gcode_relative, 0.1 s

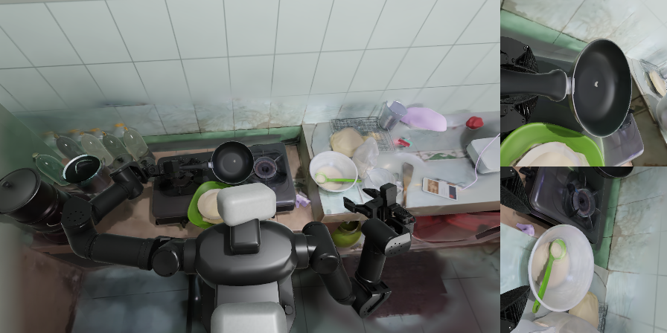R 264 -456 400, 76 28 -59, 34 -94 -1, 92. L 481 222 309, 40 -72 -56, -87 -12 -47, 27. Camera -180 -3 1395, 51 -3 -86, -5 -100 0

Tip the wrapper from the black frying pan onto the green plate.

T2 G91 G1 X0.9 Y-3.5 Z-1.1 A-0.1 B2.5 C0.3 S0.0
